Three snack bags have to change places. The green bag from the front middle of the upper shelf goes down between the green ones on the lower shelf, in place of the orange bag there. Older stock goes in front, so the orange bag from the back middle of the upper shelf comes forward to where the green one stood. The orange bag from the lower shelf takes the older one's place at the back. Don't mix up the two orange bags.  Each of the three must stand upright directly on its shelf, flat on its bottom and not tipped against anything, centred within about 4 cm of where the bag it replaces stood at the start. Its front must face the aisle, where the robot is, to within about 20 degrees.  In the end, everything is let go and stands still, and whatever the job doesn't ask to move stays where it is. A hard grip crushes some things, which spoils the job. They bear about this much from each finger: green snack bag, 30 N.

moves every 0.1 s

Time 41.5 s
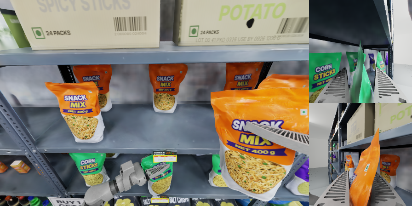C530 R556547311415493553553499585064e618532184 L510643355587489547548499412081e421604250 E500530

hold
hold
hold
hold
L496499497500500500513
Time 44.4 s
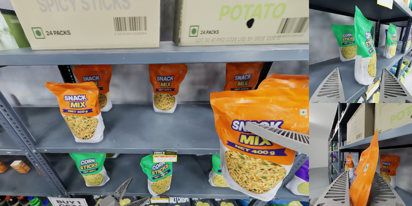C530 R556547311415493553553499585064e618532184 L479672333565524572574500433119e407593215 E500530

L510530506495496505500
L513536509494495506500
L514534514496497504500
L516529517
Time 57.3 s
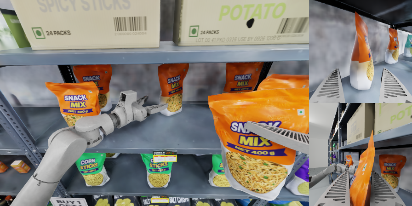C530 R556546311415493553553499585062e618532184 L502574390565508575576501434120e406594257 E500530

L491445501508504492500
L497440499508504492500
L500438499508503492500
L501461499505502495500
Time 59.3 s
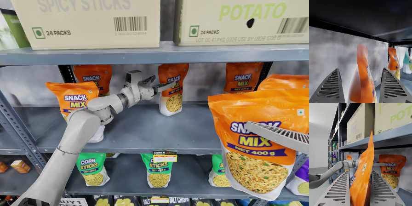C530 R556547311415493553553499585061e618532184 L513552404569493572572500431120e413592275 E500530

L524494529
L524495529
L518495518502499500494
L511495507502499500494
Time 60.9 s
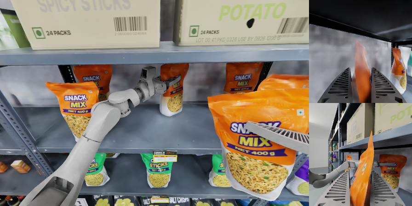C530 R556547311415493553553499585061e618532184 L526551413568492573573500431058e422590286 E500530

L500500500500500500488
L500500500500500500488
L500500500500500500489
L500500499500500500494
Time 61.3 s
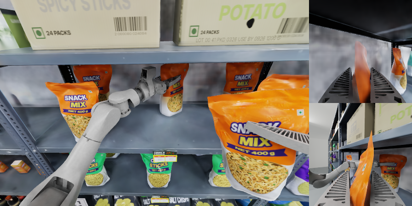C530 R556547311415493553553499585061e618532184 L526551413568492573573500431054e422590286 E500530

L500500499500500500494
L500500500500500500494
L500500500500500500504
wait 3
L500493499
L500486499
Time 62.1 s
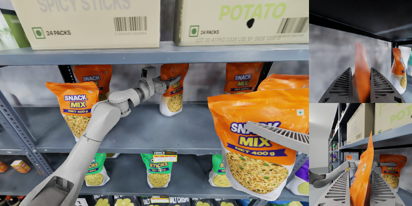C530 R556547311415493553553499585061e618532184 L526551413568493573573500431054e422589286 E500530

L500480499
L498474500
L498479500
L498487500
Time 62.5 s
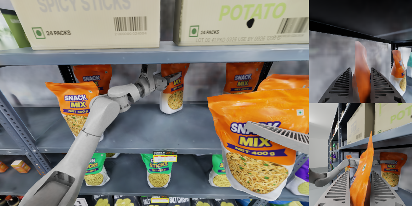C530 R556547311415493553553499585061e618532184 L526546413569494572573500431054e422588288 E500530

L498491499
L498492499
L498492499
L498492500
L498494500
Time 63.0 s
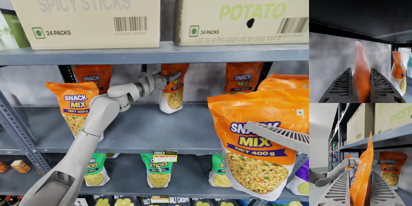C530 R556547311415493553553499585061e618532184 L526545413568493573573500431054e422588288 E500530

L499495500
L499496499
L500497499
hold
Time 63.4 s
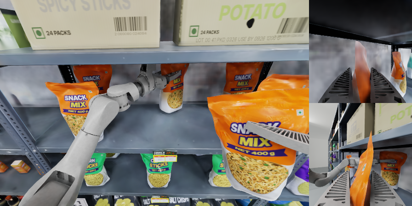C530 R556547311415493553553499585061e618532184 L526545413568492573573500431054e422588289 E500530

hold
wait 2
R500499500500501501500 L495500487
L491500474
R501499501501502502500 L485504456
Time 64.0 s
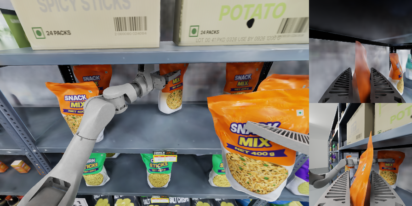C530 R556546311416493553553500585060e618532184 L524543408568491573573500431054e421589286 E500530

R501498501501502503500 L481506444
R500497500501502504500 L480508439
R500496501501502504500 L481510439
R501496501502502503500 L480510439
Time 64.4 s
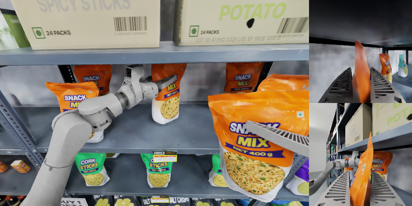C530 R556546311417488555555502583060e617533183 L515542383568490573573501432054e414596265 E500530

R501496501502502503500 L479510439499501501500
R501497500502502503500 L477510442499503501500
R500497500501502504500 L477510444498505501500
R500496501501502504500 L476510450498505501500e490498441
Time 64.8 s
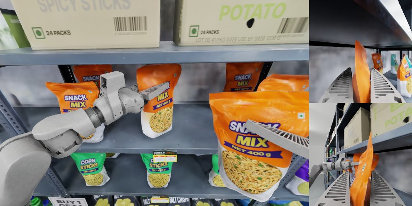C530 R556546311419484557557503582060e616535182 L504542361570490570571501429054e408597242 E500530

R500496501502502503500 L476510454498505501500
R501496501502502503500 L473508458498506501500
R500496500502502503500 L471506459499507500500
R500497500502501504500 L470506460499508500500
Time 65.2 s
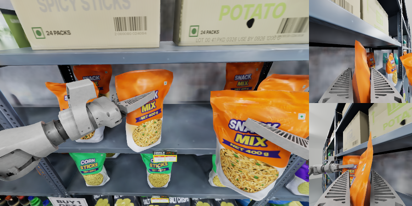C530 R556545311421479558559504581060e615537181 L492542344576491564564502424054e406594221 E500530

R500497500502501504500 L469506461498508500500
R501496501501502503500 L468505462498507500500
R501496500501502503500 L468505462498507500500
R500497500501501503500 L474504469498506499500
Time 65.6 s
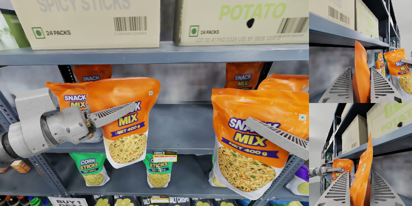C530 R556545311423475559560506580060e615539181 L480543329582492556556502418054e407589207 E500530

R500497500502501502500 L479503476498504499500e500487477
R500498501 L489502487e499491486
L497504495
L501502497
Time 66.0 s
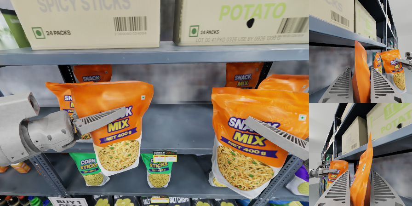C530 R556544311424474559560506580060e615540181 L475543325583492555555501416054e407586202 E500530

L501501498
L501501498
L501501498
L501501498
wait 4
Re492511494
Re485524491
R500498498e480531490
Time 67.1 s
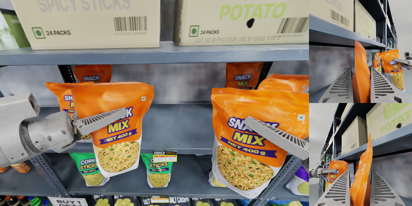C530 R556544312424474560561506579060e612545179 L476544324584492554554500416054e407586202 E500530

R500498499500500500504e479533491
Re477536493
Re475540496
Re473542498
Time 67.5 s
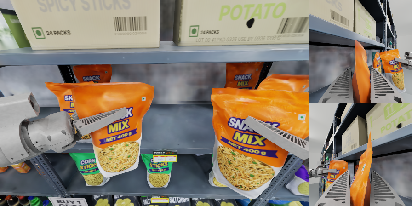C530 R556544312424474560561506579060e605555177 L476544324584492554554500416054e407586202 E500530

Re472543501
hold
hold
hold
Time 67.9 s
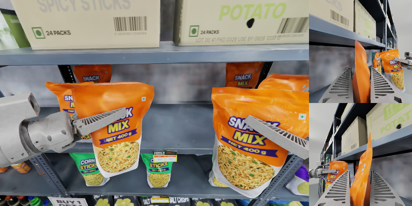C530 R556544312424474560561506579059e601562177 L476544324584492554554500416054e407586202 E500530

hold
hold
hold
hold
